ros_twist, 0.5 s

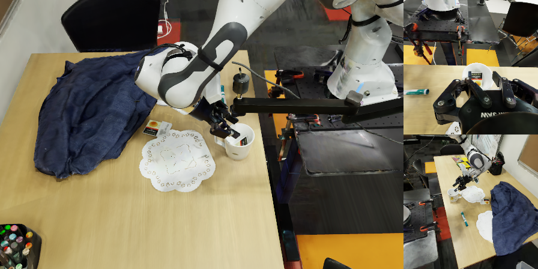R 400 158 125, -76 8 -64, 4 100 8, 56. Camera 543 844 951, -4 -63 -78, -100 6 0

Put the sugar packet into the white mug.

twist: {linear: {x: 0.106, y: -0.052, z: -0.014}, angular: {x: 0.20, y: -0.38, z: 0.54}}
gripper: {position: 0.056}
